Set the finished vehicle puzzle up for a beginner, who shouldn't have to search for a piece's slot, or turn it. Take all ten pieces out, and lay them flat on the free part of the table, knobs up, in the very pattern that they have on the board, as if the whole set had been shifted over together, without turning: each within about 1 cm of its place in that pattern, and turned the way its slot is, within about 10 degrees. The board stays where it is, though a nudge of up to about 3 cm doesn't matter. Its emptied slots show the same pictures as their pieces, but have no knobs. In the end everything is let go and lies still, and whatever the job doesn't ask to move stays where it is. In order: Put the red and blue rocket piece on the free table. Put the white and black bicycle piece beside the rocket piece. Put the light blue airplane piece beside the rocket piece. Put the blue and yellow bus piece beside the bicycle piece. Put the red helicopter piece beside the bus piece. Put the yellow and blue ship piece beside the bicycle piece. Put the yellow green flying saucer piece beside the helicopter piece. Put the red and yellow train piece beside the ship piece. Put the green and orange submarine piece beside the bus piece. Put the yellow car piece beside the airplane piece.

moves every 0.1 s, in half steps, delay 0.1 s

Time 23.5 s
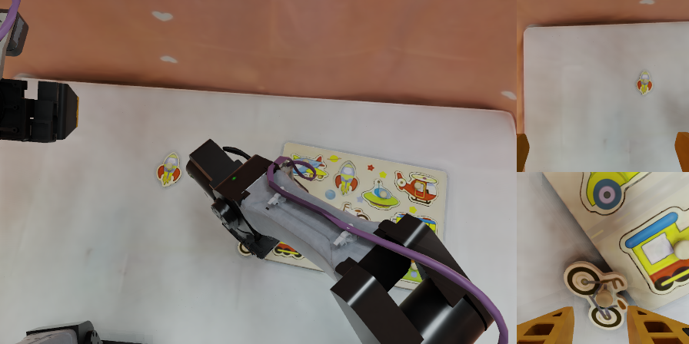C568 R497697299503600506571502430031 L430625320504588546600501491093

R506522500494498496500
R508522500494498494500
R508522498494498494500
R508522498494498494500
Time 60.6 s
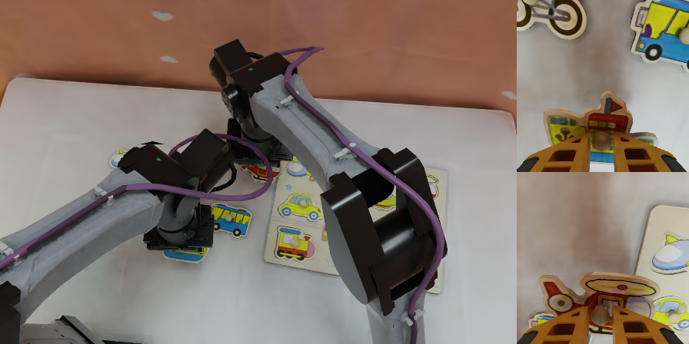C568 R497689328500600500600500494011 L468689294497600495600502498011

R462512492496506498490 L466522508506510496490
R474518493496506498490 L480528509508510494490
R472522497 L480532509508508494490
R468520498 L485526511508506494490
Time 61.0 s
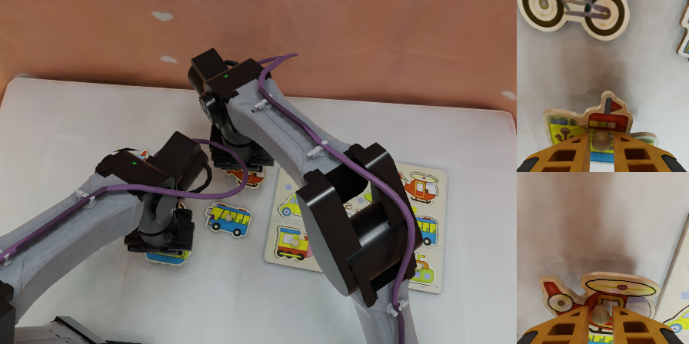C568 R492694327502600498600498493011 L461694293497600494600503495011

R470514502 L495522512508504494490
R474508507506502504490 L501520512508504494490
R478506509506502506490 L500520508506504496490
R482508505504502504490 L500518506
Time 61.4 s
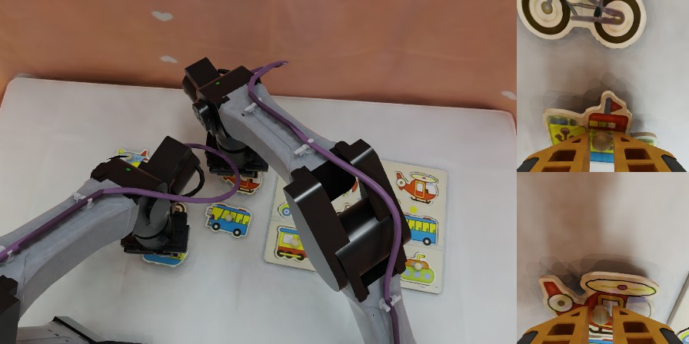C568 R490697326502600497600498492011 L460697294498600496600501494011

R486514501 L500520504
R488520497 L498522504
R490522495 L498522502
R490516493 L498516502
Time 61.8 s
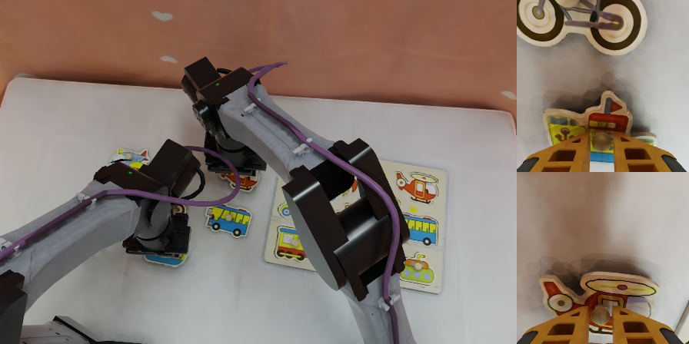C568 R490699327501600498600499492011 L460699294499600497600501493011

R490508493 L498508504
R490504495 L498506502
R490502495 L498506502
R490502493 L498504500
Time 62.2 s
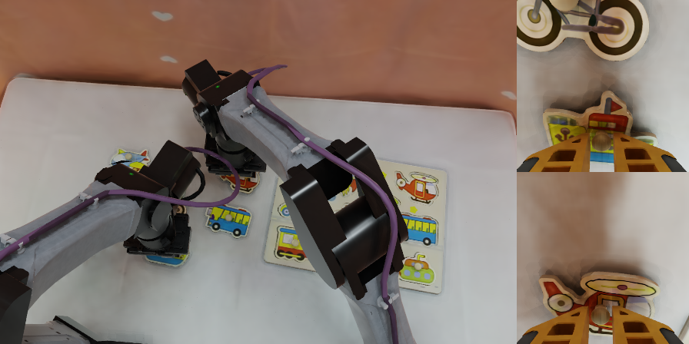C568 R490700327501600498600499492011 L460700295499600498600501493011

R492502492
R494502494
R498502498
hold
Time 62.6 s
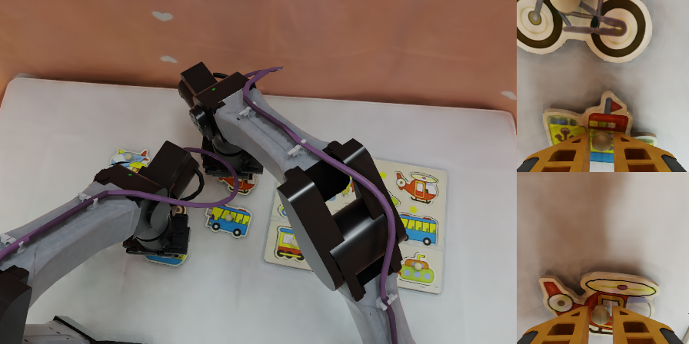C568 R488700326501600498600499492011 L460701295499600498600501493011

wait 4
R500500500500500502521 L500500498500500500522
R500498500500500502521 L500500498500498500522
R500470500500500500516 L500474500500498500517
R502440500 L502448500
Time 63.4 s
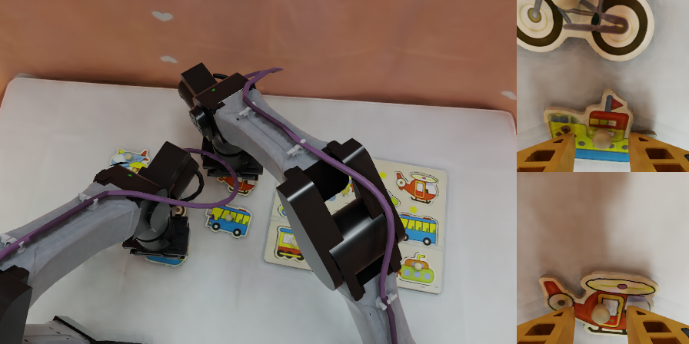C568 R488700326501600498600499492030 L460701295499600498600501493031

R522426499 L514428501
R544418496 L526416505
R569424486 L546428502
R591426485 L560446491
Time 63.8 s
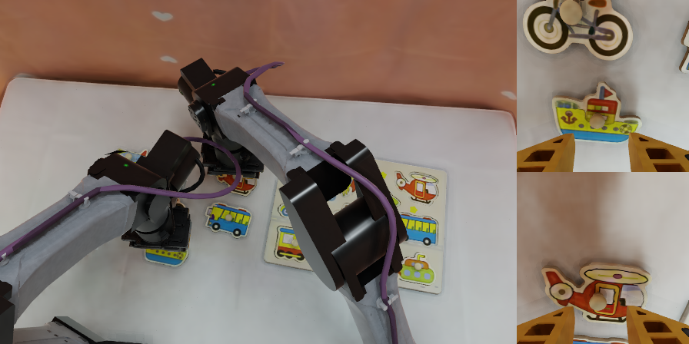C568 R490697326502600497600498492030 L462693297500600499600500493031

R601436483 L568462489
R597450485 L570474490494494502500
R591460485504494502500 L572484492494492502500
R588464490506492504500 L576484494496492502500
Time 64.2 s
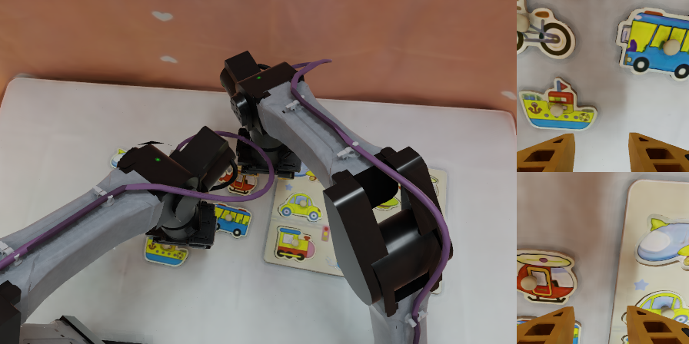C568 R505692323502600495599497489030 L473689296500600499600500490031

R586464496510492505500 L578486496498492500500
R582462502512492505500 L578486496498492500500
R582462504512492505500 L578488496498492500500
R582464504512492505500 L580488496498494500500
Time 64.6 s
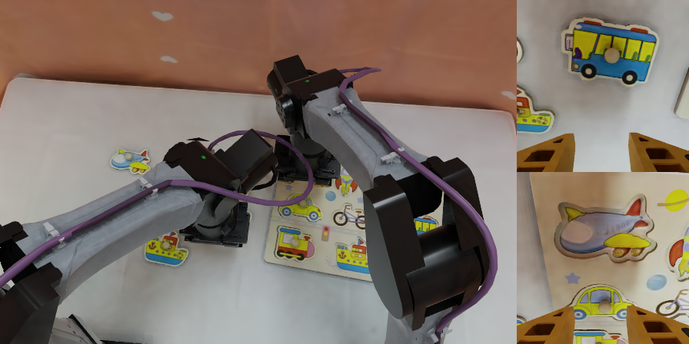C568 R519692320502600493599497489030 L485688297500600499600500491031

R584468502512492503500 L580490494498494500500
R584468500512492503500 L578492492496494502500
R584472500512490503500 L576496492496494502500
R584474500512490503500 L576498492496494502500
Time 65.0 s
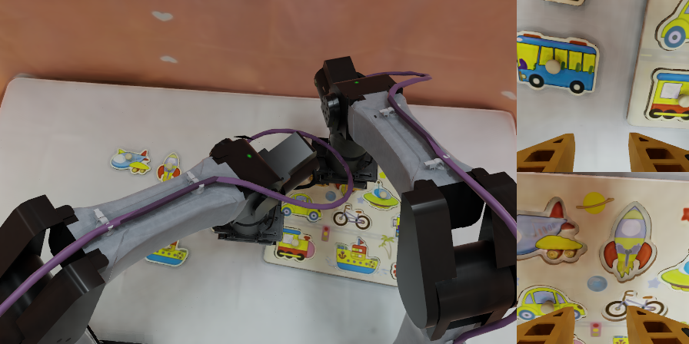C568 R533692319501600493599498488030 L497689298500600499600500491031

R584482500512490501500 L574504490496494502500
R578486500512490501500 L572510488496494502500
R554484503512490501500 L551506487496494502500
R542492506514490501500 L537514486496496502500
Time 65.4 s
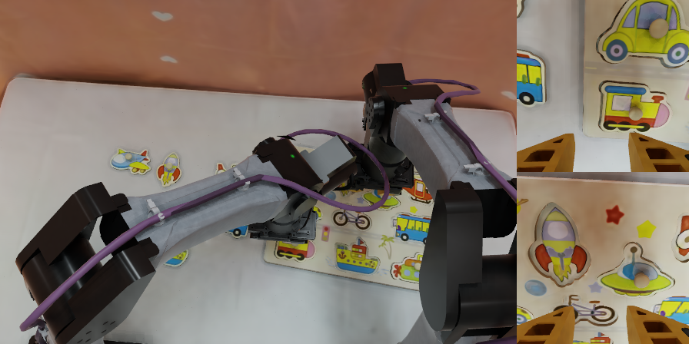C568 R546693317500600492599499488030 L508691299500600499600500492031

R534496508514490499500 L527518489
R534502506514492499500 L530522490
R531498510514494499500 L534520492
R521498513512494499500 L534516494
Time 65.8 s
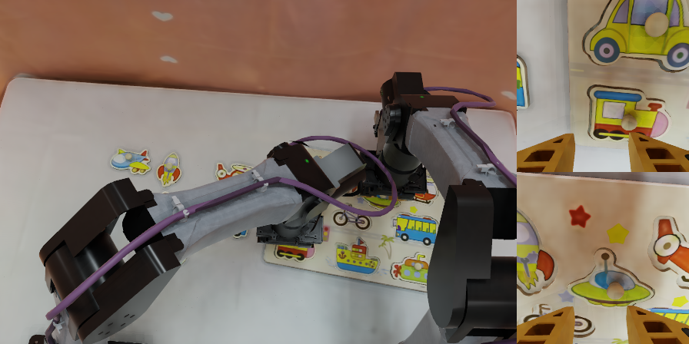C568 R551697316500600493599499490030 L510695297497600497600503493031

R513498513512494499500 L532512496502498494500
R509500512510496497500 L528510497502498494500
R508502508508496498500 L524512495
R508502508508498500500 L520516493
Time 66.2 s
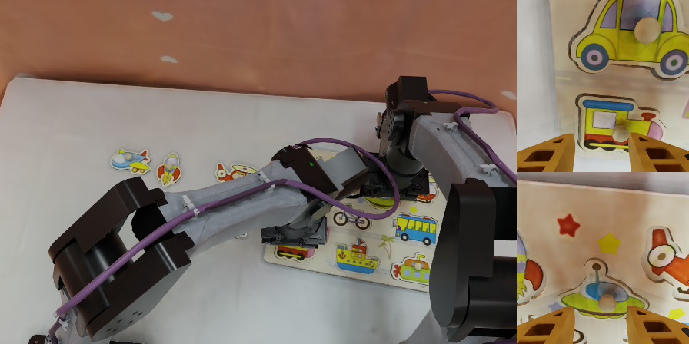C568 R552698316500600495600500491030 L512697298498600498600501493031

R508506508506498500500 L516518491
R508508506 L513520489
R508504506 L511518487
R508502504 L509514486
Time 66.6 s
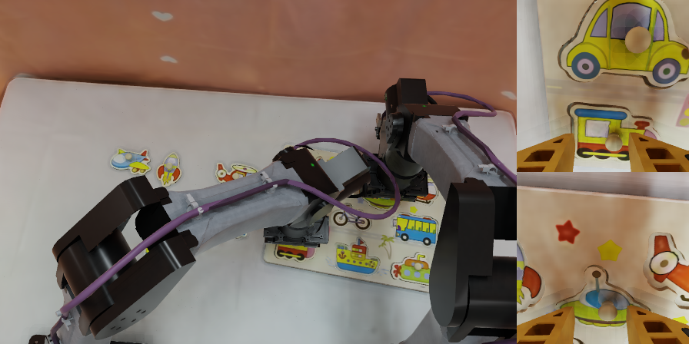C568 R552700317500600497600500491030 L513698299500600499600500493031

R508500504 L507512486
R508498502 L507510486
R508498502 L507510484
R506498500 L507510486
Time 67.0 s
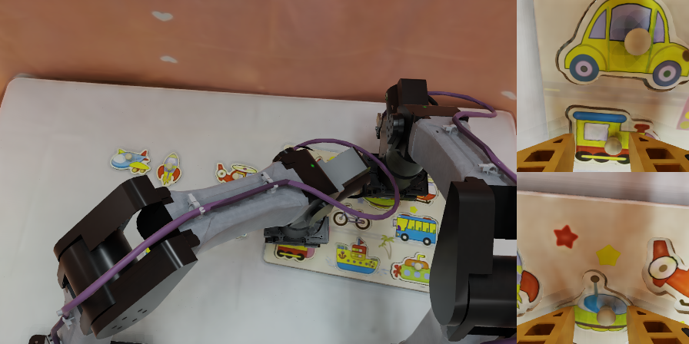C568 R553700317500600498600500491030 L513699299500600499600500493031

R504498502 L505508486
R500498500 L504506492
R500498500 L502502496
hold
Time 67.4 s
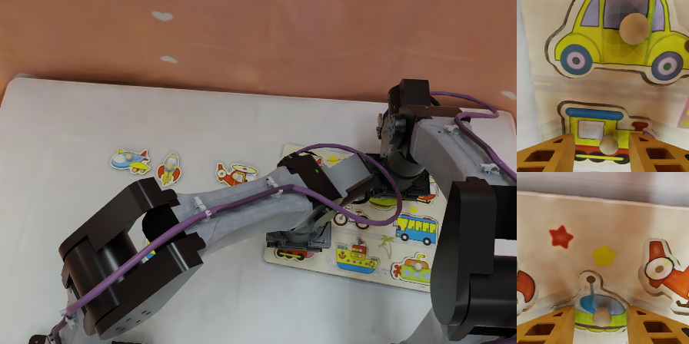C568 R553700317500600498600500492030 L514700297499600499600501493031

hold
hold
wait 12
R500498502502500500469 L500500500500500500469
R500496502502500500469 L500498500500500500469
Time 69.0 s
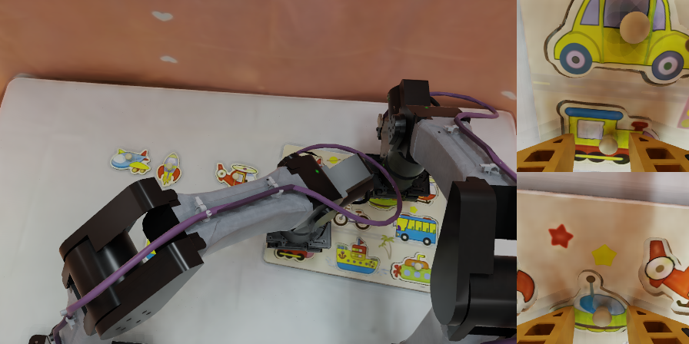C568 R553700317500600498600500492020 L514700297499600498600501494022

R500496502502500500489 L500500500500500500488
R500496502502500500490 L498500500500500500490
R500496502502500500490 L500498500500500500490
R500496502 L498500500500500500490
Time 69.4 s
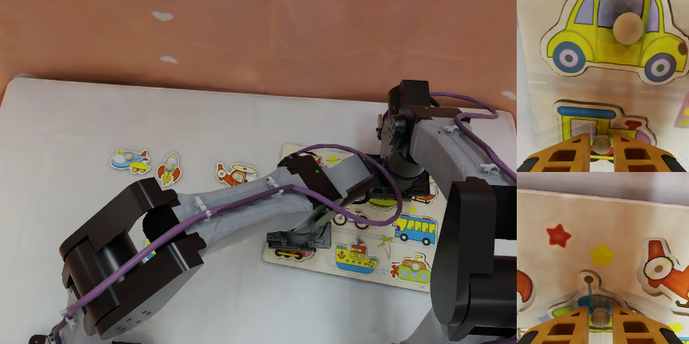C568 R553700317500600498600500492011 L514700297499600498600501494011

hold
hold
hold
R500472500 L500470500
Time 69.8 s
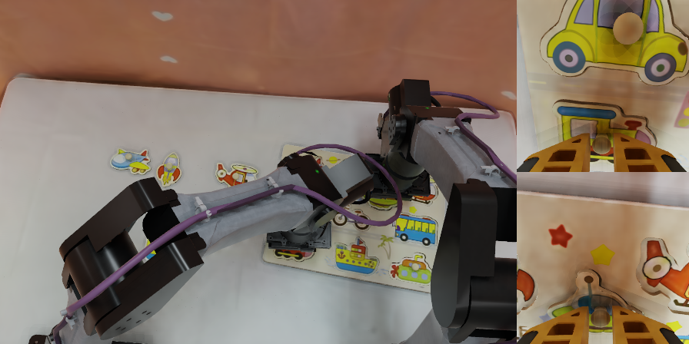C568 R553700317500600499600500492011 L514700297499600498600501494011

R500442500 L498442500
R480426501 L478424501
R462418502 L458412504
R436438497 L432418505
R413458490490500501490 L412430508
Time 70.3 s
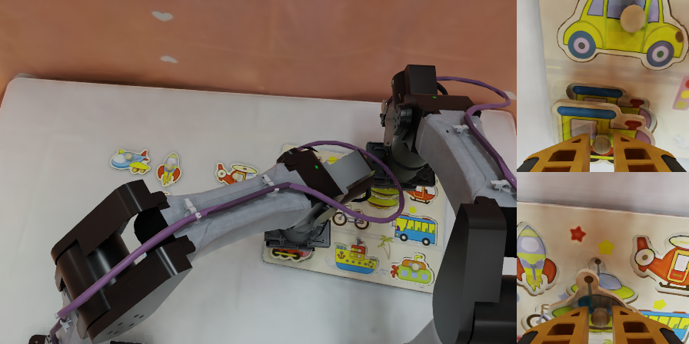C568 R551690320500600503600500492011 L512694296499600497600501493011

R407476487488502499490 L396454509
R407482491490506499490 L394470507
R410490493492508498490 L400476507
R410498495490508499490 L404476507
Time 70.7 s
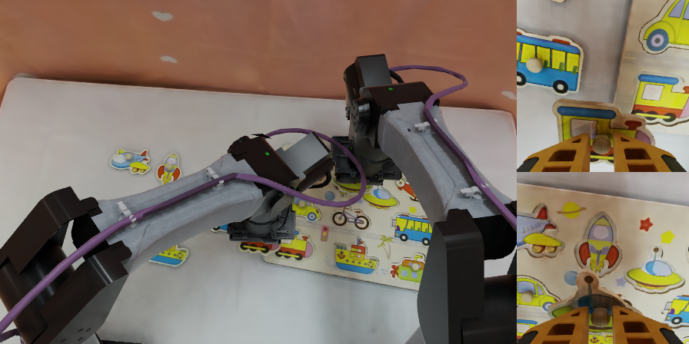C568 R536686320499600503600501495011 L497690297499600497600501495011

R410504495488508499490 L406476509504506498490
R410510497488508497490 L408476511504506496490
R410514495488508497490 L411478513506506496490
R410514493488508497490 L411480513506506496490
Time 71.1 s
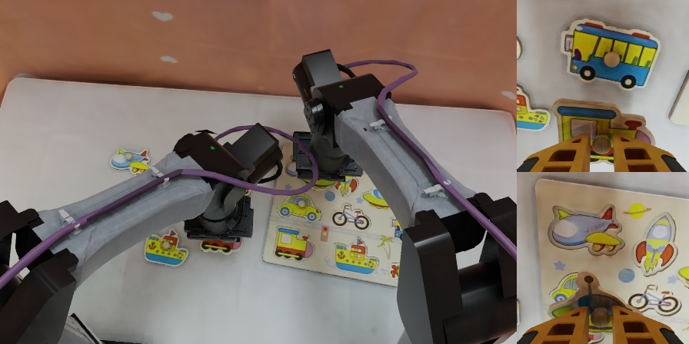C568 R522684321499600504600502495011 L482689298498600495600502496011

R412514494488508497490 L411482513506506496490
R412514494488508495490 L413482512506508496490
R412514492488508495490 L413484512506508498490
R409516491488508495490 L412484510506510498490
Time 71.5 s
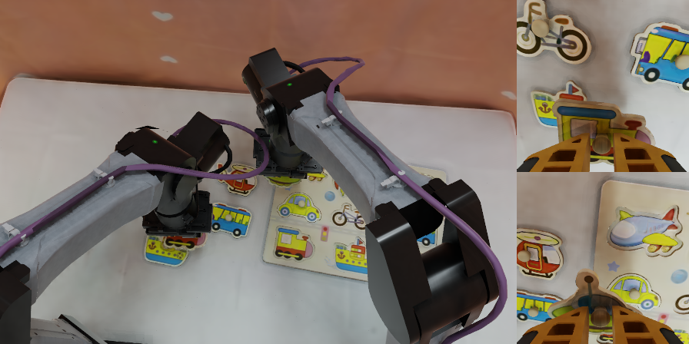C568 R507684322498600504600502495011 L468688299499600495600501497011

R411518488488506493490 L410486509506510498490
R413518488488506493490 L408486507506510498490
R415524488488506493490 L408490505504510500490
R417528486488506491490 L410494505504510500490
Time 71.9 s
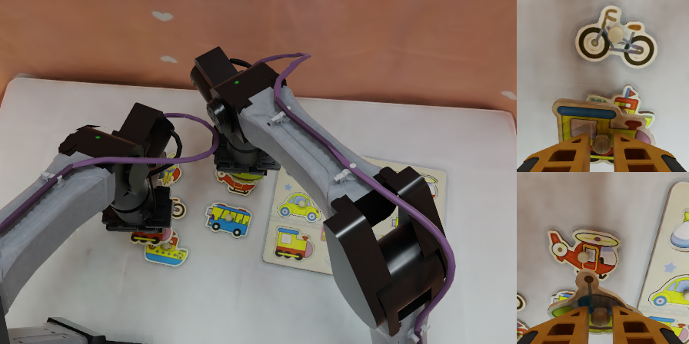C568 R492684323497600504600504495011 L453688301500600496600500498011

R419538486486506491490 L412504502504512500490
R423546484486506491490 L416510502506512500490
R449544483488506491490 L442506507508512500490
R467554480487506489490 L459512512510512499490
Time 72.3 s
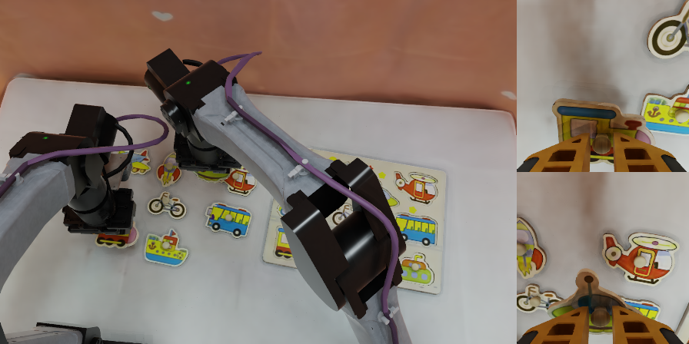C568 R478686324496600504600504494011 L440691300500600493600500499011

R477558481488504491490 L471518515512512501490
R477560485490504491490 L471526514510508501490
R477560487490502493490 L473526513508504502490
R477554489494502494490 L481524515508504502490
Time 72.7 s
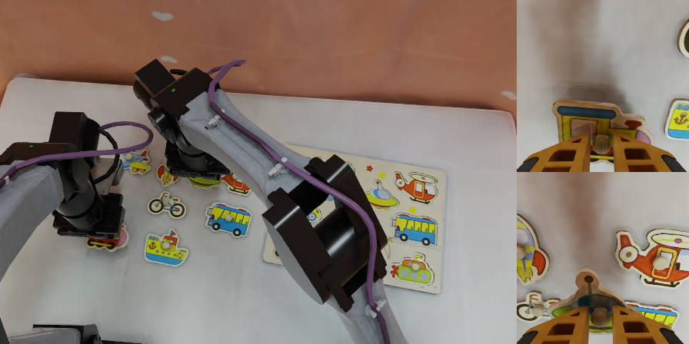C568 R475691323499600501600501492011 L436694300501600495600499495011

R480548495 L487520513506504502490
R482546497 L489518513506502502490
R484548495496500496490 L489514513506500502490
R488554491494500494490 L491514510506500502490
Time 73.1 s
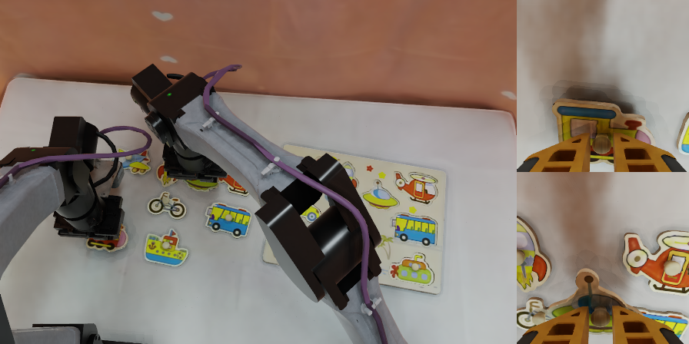C568 R474693323498600502600502492011 L435698301501600495600499493011

R491560486492500492490 L490514508
R493560486492500492490 L490514506
R493554484492500492490 L490508508
R495550484492500492490 L490502508
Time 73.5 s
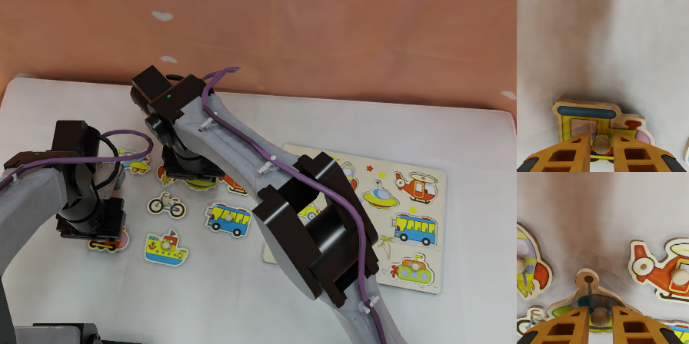C568 R473695324498600502600502492011 L435700301501600496600499493011

R495546482492500492490 L490498508
R495546482492500492490 L490500508
R495546482492500492490 L490500506
R497546482492500492490 L490498506
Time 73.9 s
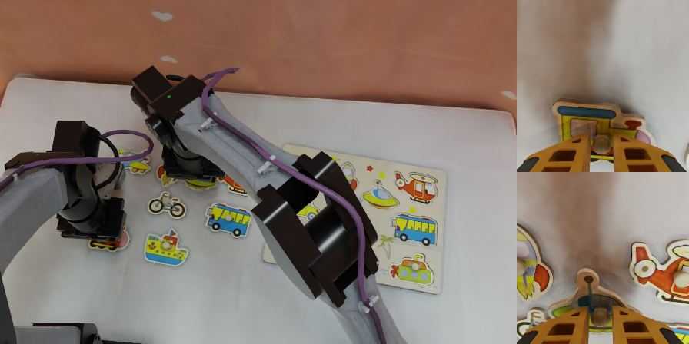C568 R473696324498600502600502492011 L435701301501600496600499493011

R497540484494500494490 L492498504
R499524488496500496490 L494498502
R500506498 L496498500
R498498502
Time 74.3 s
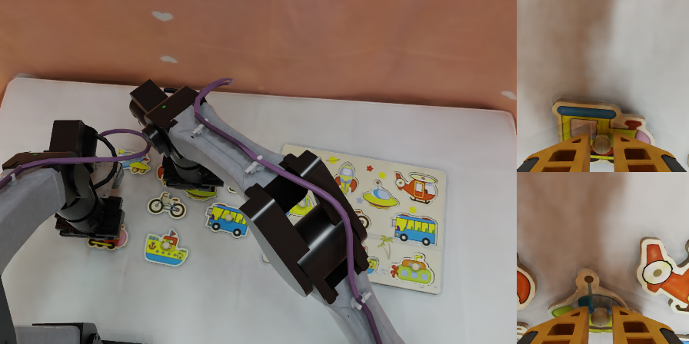C568 R473701321501600498600499492011 L434701302501600497600499493011

R498498502
R498498502
R498498502
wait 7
R500498502500500500521 L500498502500500500522
R500496502500500500521 L500498502500500500522
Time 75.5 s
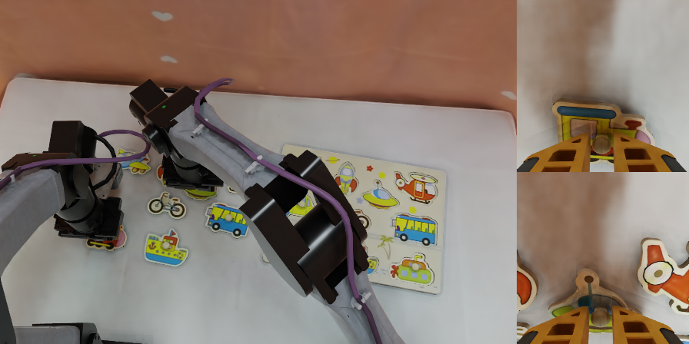C568 R473701322501600499600499492012 L433701302500600498600500493013

R500468502500500500516 L500472502500500500516
R500438502 L500446502
R522426491 L514428503
R551428475 L530422506
